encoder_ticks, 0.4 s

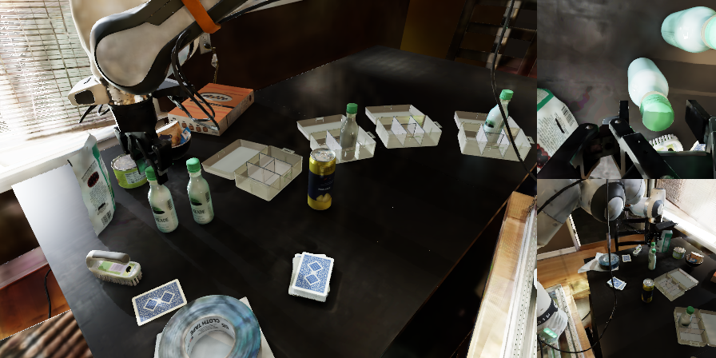R joints 0 54 22 -72 -21 122 -64, 723 202 152, 0 0 -100, -100 -2 0, 56. Camera 195 495 546, 49 -63 -60, -80 -60 -3
2052,2658,2302,1226,1808,3439,1316,56

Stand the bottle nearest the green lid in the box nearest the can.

2053,2658,2301,1226,1808,3439,1320,3
